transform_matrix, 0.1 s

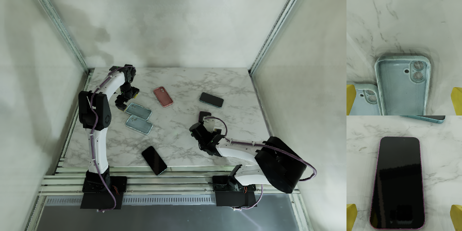R 271 -195 49, 74 -18 -65, -19 -98 5, 93. L 436 240 59, 1 9 -100, 89 -46 -3, 93. Camera -110 -8 851, 50 -1 -87, -1 -100 1
right matrix: 0.644 -0.191 0.740 0.271 -0.088 -0.980 -0.177 -0.195 0.760 0.048 -0.649 0.049; gripper: 0.093
left matrix: 0.458 0.889 0.011 0.436 0.885 -0.457 0.093 0.240 0.088 -0.033 -0.996 0.059; gripper: 0.093

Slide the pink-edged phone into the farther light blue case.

right matrix: 0.625 -0.199 0.755 0.276 -0.115 -0.980 -0.163 -0.189 0.772 0.015 -0.635 0.041
left matrix: 0.433 0.901 0.024 0.433 0.897 -0.433 0.092 0.240 0.094 -0.018 -0.995 0.051
